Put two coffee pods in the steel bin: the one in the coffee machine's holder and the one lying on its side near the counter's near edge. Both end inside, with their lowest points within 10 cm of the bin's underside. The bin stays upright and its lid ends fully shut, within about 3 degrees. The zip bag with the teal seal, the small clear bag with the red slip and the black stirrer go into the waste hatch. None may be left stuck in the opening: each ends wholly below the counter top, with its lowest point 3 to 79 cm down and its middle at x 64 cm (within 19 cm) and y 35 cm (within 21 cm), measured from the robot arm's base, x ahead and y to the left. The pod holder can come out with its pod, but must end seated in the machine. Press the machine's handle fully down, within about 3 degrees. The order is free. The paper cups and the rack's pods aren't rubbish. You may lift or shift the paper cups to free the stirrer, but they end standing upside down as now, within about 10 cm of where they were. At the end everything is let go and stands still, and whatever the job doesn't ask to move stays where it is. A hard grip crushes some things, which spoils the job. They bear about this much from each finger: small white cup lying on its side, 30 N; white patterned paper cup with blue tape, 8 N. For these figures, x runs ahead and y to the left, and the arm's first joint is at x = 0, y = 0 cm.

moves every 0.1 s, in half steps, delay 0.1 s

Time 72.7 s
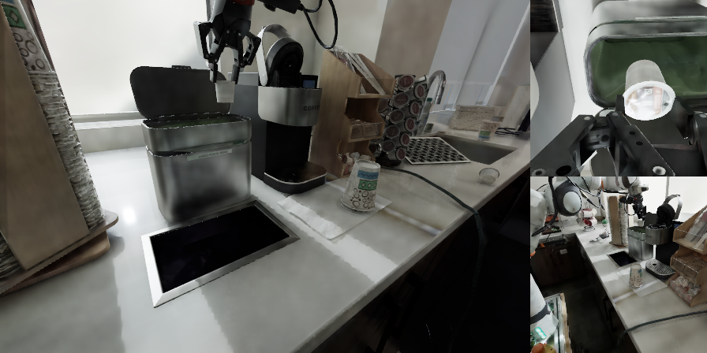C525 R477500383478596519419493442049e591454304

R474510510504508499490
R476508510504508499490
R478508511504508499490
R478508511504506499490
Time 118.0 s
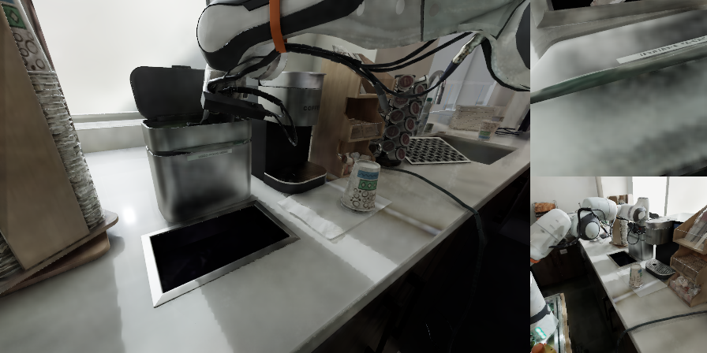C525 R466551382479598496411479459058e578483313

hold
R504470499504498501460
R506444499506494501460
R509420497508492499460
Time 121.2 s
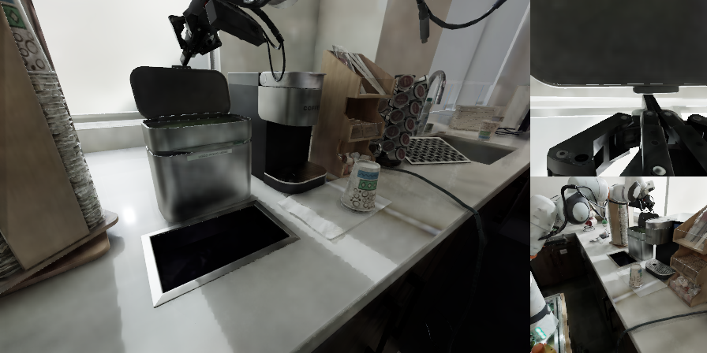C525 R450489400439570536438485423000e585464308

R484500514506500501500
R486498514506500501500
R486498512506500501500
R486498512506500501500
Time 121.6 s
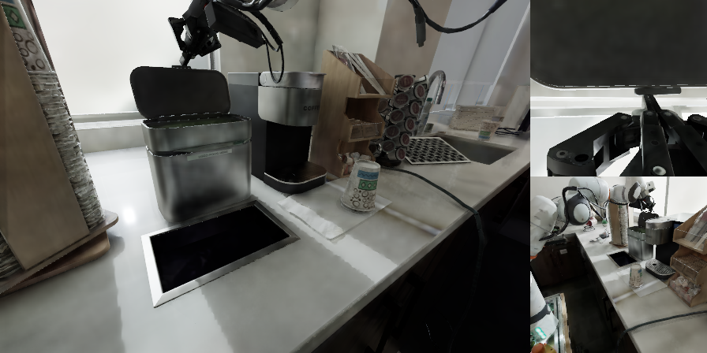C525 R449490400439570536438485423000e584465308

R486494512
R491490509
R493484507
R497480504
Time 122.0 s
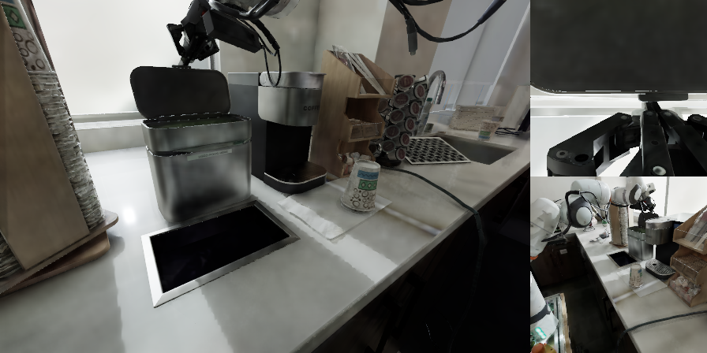C525 R447492402439570537438486423000e583468309

R500480500
R503488496
R503496494
R503502494
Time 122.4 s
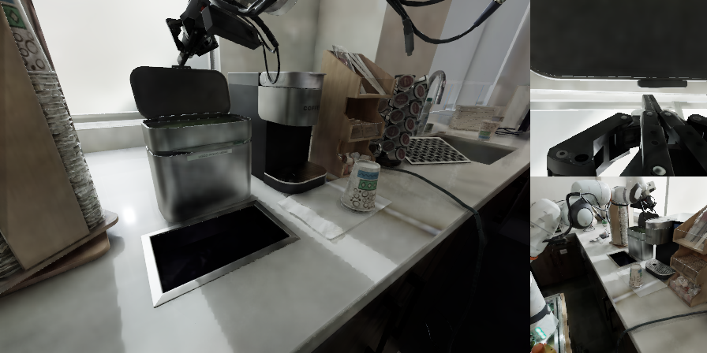C525 R447489402437568538438486423000e582469309

R503502496
R503502496
hold
hold
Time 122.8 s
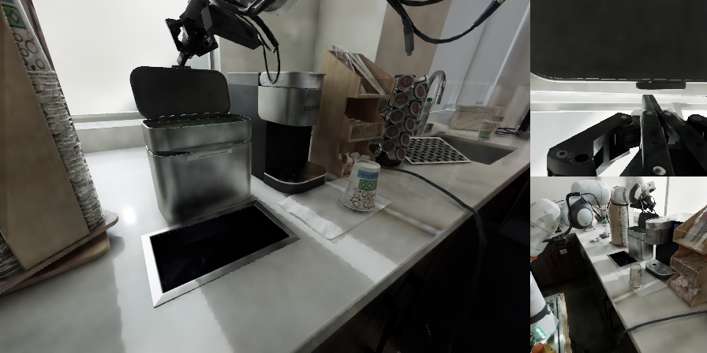C525 R447490402438569538438486423000e582469309

hold
hold
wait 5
R517502484
R527506468
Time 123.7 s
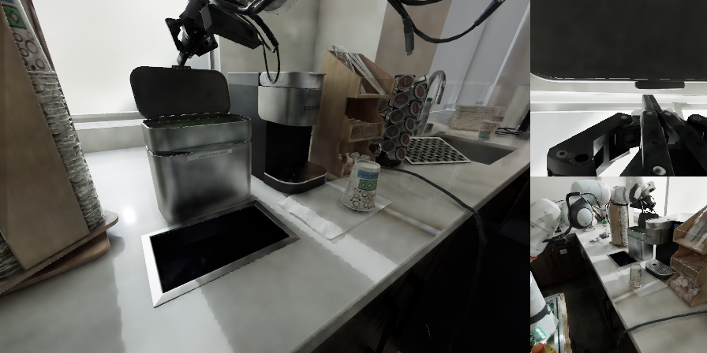C525 R447490402438569538438486423000e583468309

R540502456
R547500447
R554502440
R559508437
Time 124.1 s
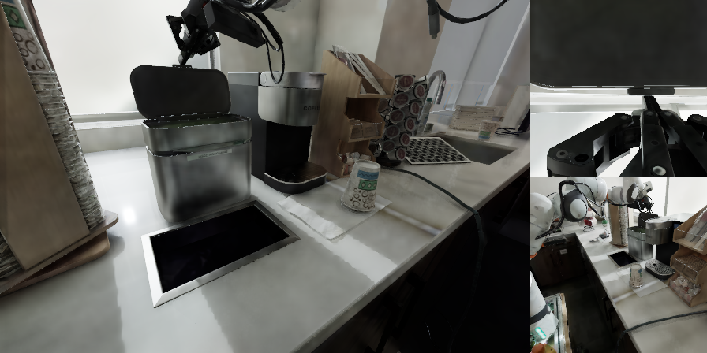C525 R450489397438569538438486423000e587459305

R557516438
R554522444
R544522452
R532516467
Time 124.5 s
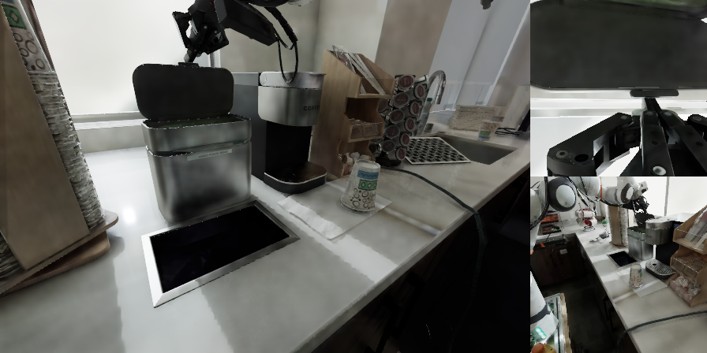C525 R456490389438569537438486423000e594449300

R525512474
R518508479
R515506480
R511506480
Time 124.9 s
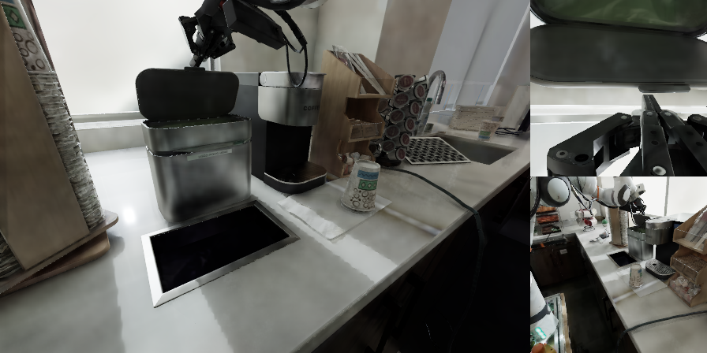C525 R460492386439570537437486423000e597445297

R511504480
R509504481
R507500483
R502498488
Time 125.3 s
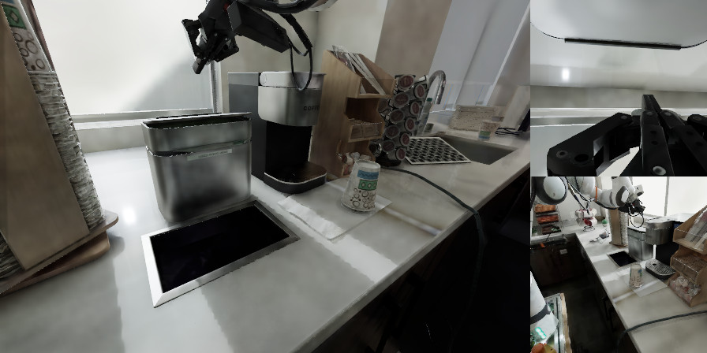C525 R462494383439571537437486423000e599443296

R499496492
R497494495
R494494497
R494494497
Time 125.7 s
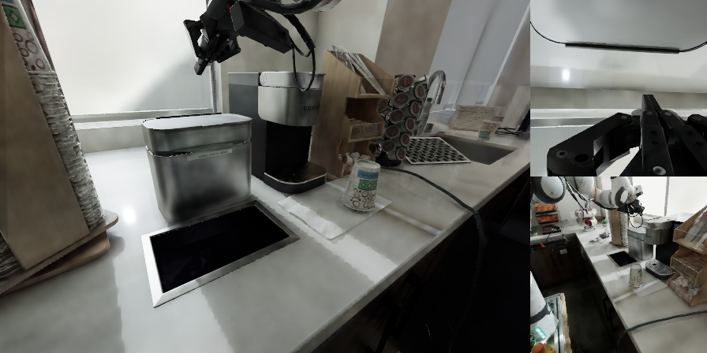C525 R463494382440571537437486424000e600442295

R492494499
R494496497
R496498499
hold
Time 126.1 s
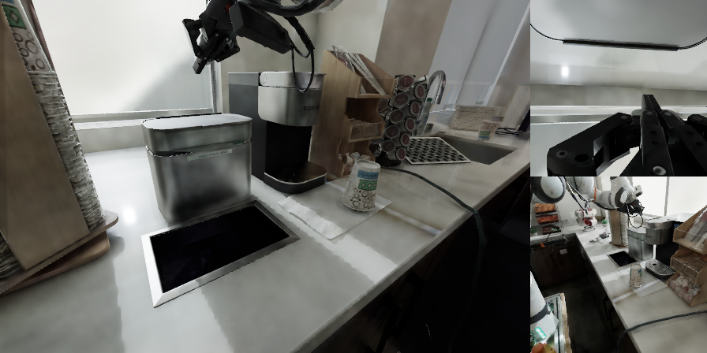C525 R462493382438569538438486423000e600442295

hold
hold
hold
R526474480491500491540
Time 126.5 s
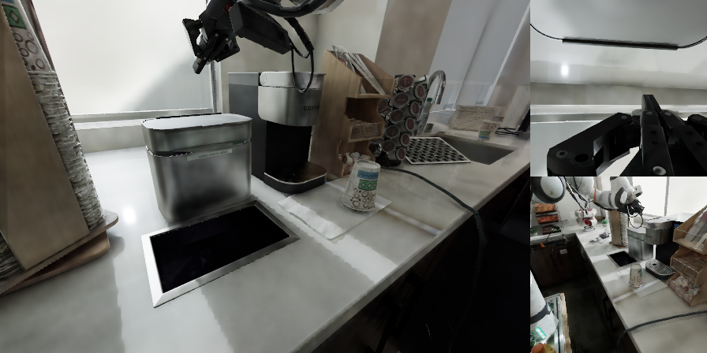C525 R462493382438569538438486423000e600442295

R551450460484500483540
R574428441477500478540
R586412431473498477540
R563434445476498484540
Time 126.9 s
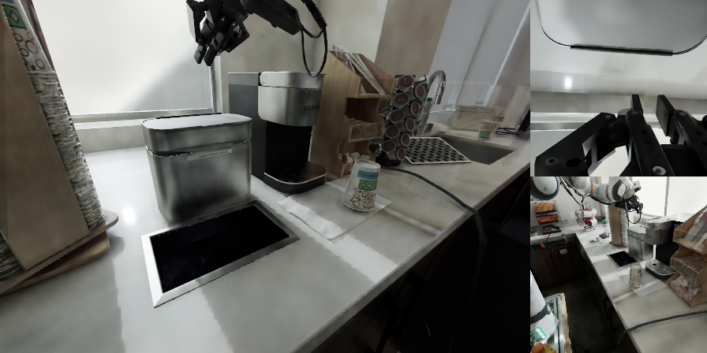C525 R469487378444575534436487424026e604439292

R536464465483498491540
R511494483490496496540
R497514493492496497531
R493518495492496499521
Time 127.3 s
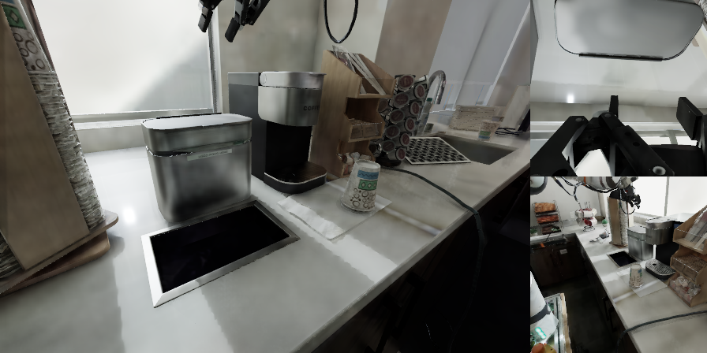C525 R476479373448580531435486426064e609434288

R492512497494496499512
R490506496496496499500
R492500499
R492496501
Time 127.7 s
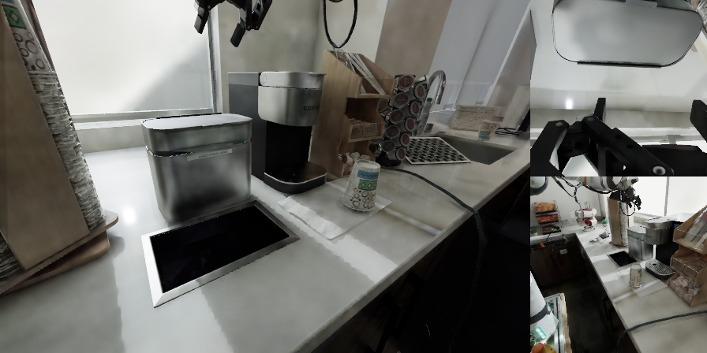C525 R476482372449581528435485426080e609435288

R493494503
R495494503
R495496503
hold
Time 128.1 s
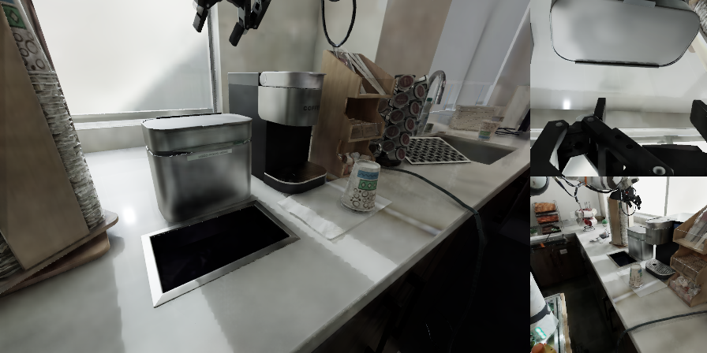C525 R475481372448581528436484425080e609435289

hold
hold
hold
hold
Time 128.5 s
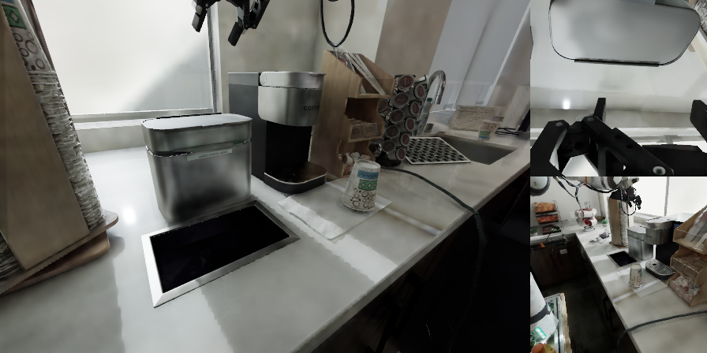C525 R475481372448581527436484425080e608435289

hold
hold
hold
hold
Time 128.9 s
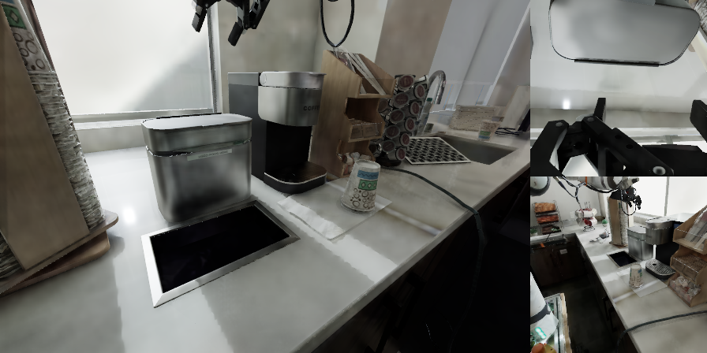C525 R475481372448581527436484425080e608435289

hold
hold
hold
hold
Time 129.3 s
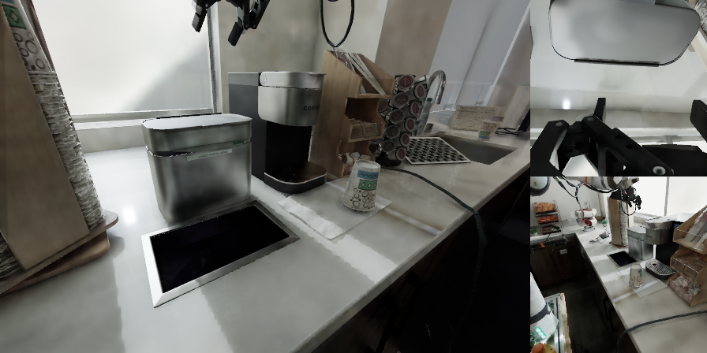C525 R475481372448581527436484425080e608435289

hold
hold
hold
hold
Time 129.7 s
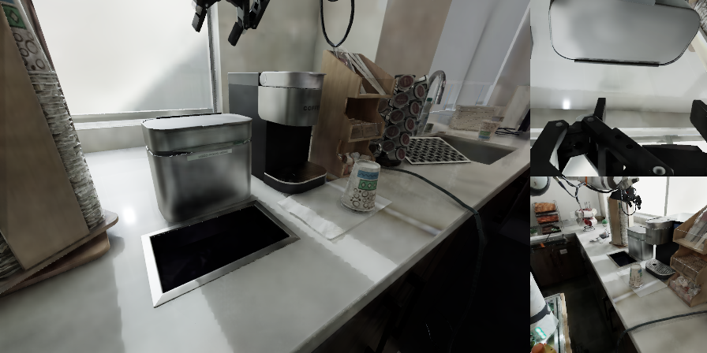C525 R475481372448581527436484425080e608435289

done
